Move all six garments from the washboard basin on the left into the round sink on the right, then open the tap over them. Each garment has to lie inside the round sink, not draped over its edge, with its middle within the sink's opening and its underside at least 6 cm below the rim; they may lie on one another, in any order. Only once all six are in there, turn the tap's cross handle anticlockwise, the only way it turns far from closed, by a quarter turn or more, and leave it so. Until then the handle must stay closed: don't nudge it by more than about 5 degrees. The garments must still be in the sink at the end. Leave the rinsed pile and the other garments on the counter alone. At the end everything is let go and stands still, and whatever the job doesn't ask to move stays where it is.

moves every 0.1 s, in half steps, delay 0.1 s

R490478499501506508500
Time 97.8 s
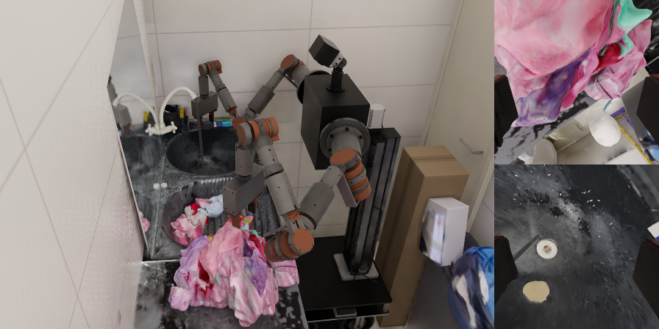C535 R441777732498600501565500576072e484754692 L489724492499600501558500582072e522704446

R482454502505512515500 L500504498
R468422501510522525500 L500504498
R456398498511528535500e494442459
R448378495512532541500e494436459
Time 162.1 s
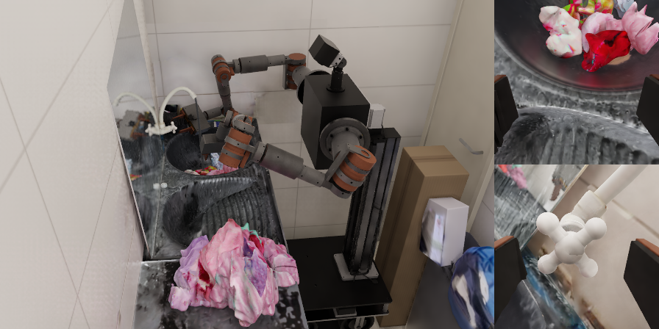C535 R406765704424497435449440562061e461694724 L457766639476587542594510532072e487675537

R478498482e498494516
R489498491498500500495e498494516
R496496500498500500495
R500500500500500500490
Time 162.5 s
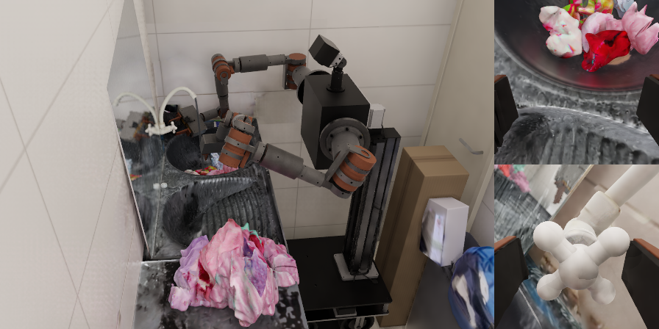C535 R404764700425496434448441562055e461693725 L457766639476587542594510532072e487675537

R500500500500500500490
R500500500500500500490
R500500500500500500490
R500500500500500500490
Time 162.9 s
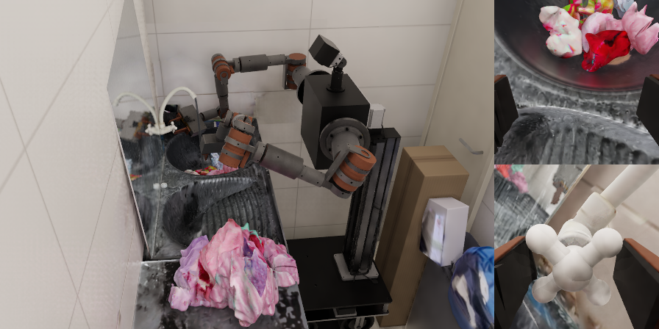C535 R404764701425496434449441563048e461693725 L457766639476587542594510532072e487675537

R500500500500500500495
R500502500500500500495
R500500500500500500495
R500500500500500500505
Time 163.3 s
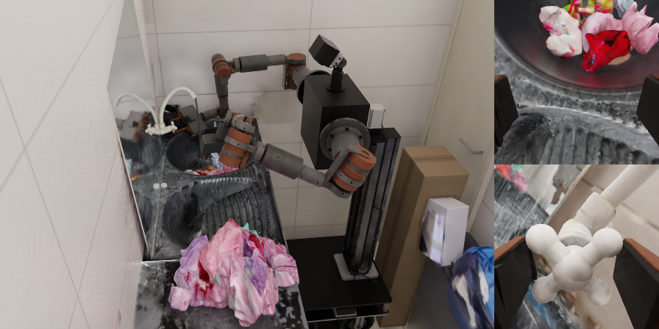C535 R404764701425496434449441563048e461693725 L457766639476587542594510532072e487675537

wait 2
R500500500507500507500
R500500500515502513500
R500500500530502525500
R500500500543502536500
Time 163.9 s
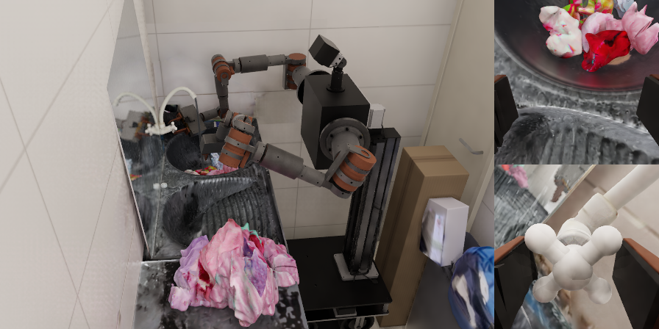C535 R404764701425496434457428554047e461695722 L457766639476587542594510532072e487675537

R500502498554502547500
R502502498563502554500
R502504496569502559500
R500504498573502561500
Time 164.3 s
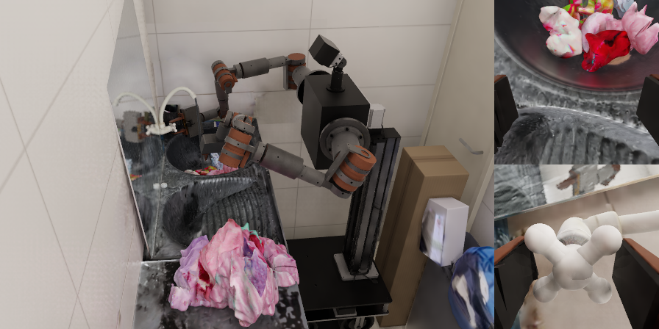C535 R404764700425496434495401511047e463699712 L457766639476587542594510532072e487675537

R502504498571502559500
R502502496567502557500
R502504496556502547500e508518477
R502504498547500539500e503512488
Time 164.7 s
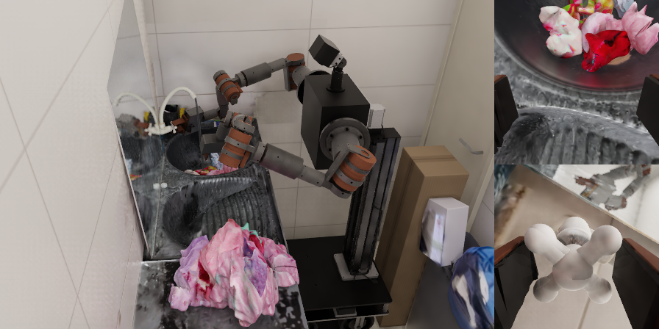C535 R404764700425496434538416462047e465705703 L457766639476587542594510532072e487675537

R500500500532500527500
R500502500519500516500
R500500500507500507500
Re497494508
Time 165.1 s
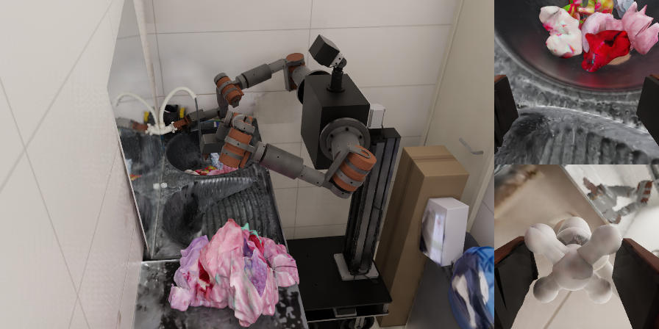C535 R404764700425497433549429449047e466707701 L457766639476587542594510532072e487675537

Re497494508
hold
hold
hold
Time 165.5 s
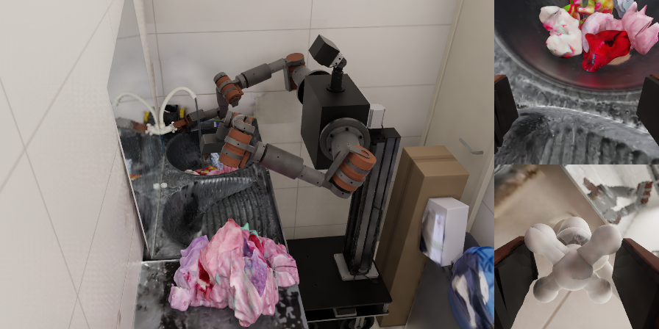C535 R404764700425497433549429449047e465706702 L457766639476587542594510532072e487675537

R500502500500500500515
R500500500500500500515
hold
hold
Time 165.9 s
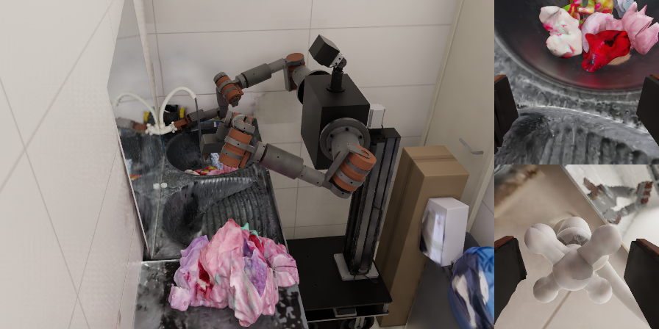C535 R404764700425497433549429449061e465706702 L457766639476587542594510532072e487675537

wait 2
R517502514
R532502527500502498500
R540502540497518488500
R544500546494530477500
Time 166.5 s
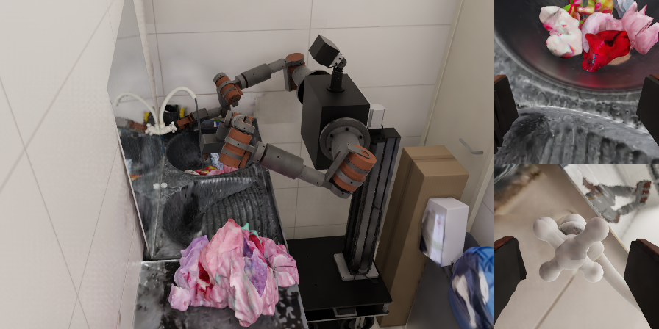C535 R410765706421500438542427446061e465705703 L457766639476587542594510532072e487675537

R533498535496524480500e498448516
R524496522497516486500e496452524
R511494513497510494500
R502496502
